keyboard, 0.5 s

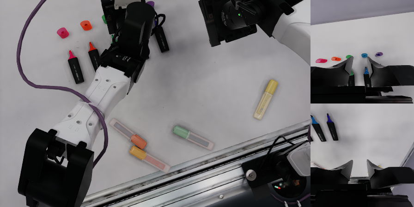R 163 604 250, -10 94 32, 95 0 32, 51. L -82 658 341, -24 40 88, 97 5 24, 49. Camera 734, 0 99 14, 100 0 0

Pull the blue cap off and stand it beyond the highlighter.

R> r1 w1 x1 L> a3 r16 s31
